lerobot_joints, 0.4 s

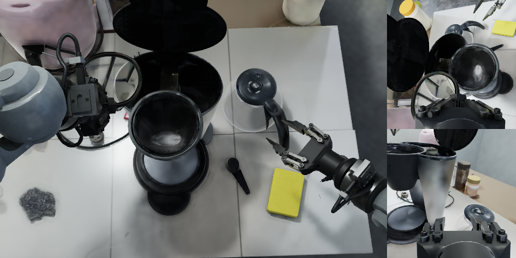R joints 60 2 -118 119 64 0 -8, 494 -187 201, 66 62 -43, 73 -67 14, 53. L joints 87 49 -71 -108 -68 36 42, 481 132 395, 37 -29 -88, -93 -10 -36, 3. Camera 121 4 1244, 35 -1 -94, -3 -100 0
{"right_j1.pos": 59.6, "right_j2.pos": 2.0, "right_j3.pos": -118.4, "right_j4.pos": 118.8, "right_j5.pos": 64.3, "right_j6.pos": 0.3, "right_j7.pos": -7.8, "right_grip.pos": 59, "left_j1.pos": 86.9, "left_j2.pos": 49.1, "left_j3.pos": -70.5, "left_j4.pos": -108.3, "left_j5.pos": -67.8, "left_j6.pos": 35.6, "left_j7.pos": 42.3, "left_grip.pos": 4}

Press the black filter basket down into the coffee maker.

{"right_j1.pos": 54.9, "right_j2.pos": 3.0, "right_j3.pos": -121.8, "right_j4.pos": 118.3, "right_j5.pos": 69.3, "right_j6.pos": 7.8, "right_j7.pos": 1.8, "right_grip.pos": 60, "left_j1.pos": 84.1, "left_j2.pos": 54.4, "left_j3.pos": -72.5, "left_j4.pos": -117.1, "left_j5.pos": -92.6, "left_j6.pos": 41.7, "left_j7.pos": 17.3, "left_grip.pos": 0}
